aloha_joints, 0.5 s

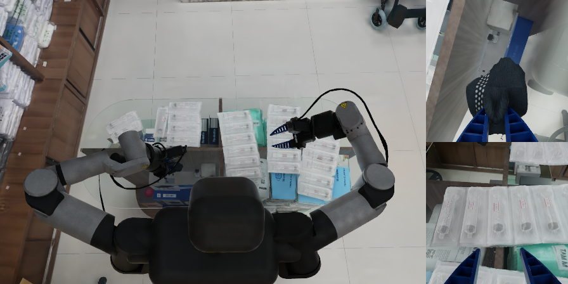R joints -53 -78 57 -68 34 -80 -16, 371 -247 102, -6 80 -59, 100 9 1, 42. L joints -72 86 -75 -131 -95 -60 -84, 292 183 49, 8 -23 -97, -94 -34 0, 14. Camera 14 -9 1178, 31 0 -95, -2 -100 -1
[-1.260, 1.494, -1.302, -2.294, -1.658, -1.049, -1.473, 0.14, -0.932, -1.360, 1.002, -1.195, 0.600, -1.401, -0.279, 0.41]

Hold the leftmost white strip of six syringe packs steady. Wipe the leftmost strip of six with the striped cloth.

[-1.236, 1.526, -1.312, -2.302, -1.670, -1.024, -1.447, 0.00, -0.936, -1.364, 1.012, -1.196, 0.593, -1.397, -0.281, 0.42]
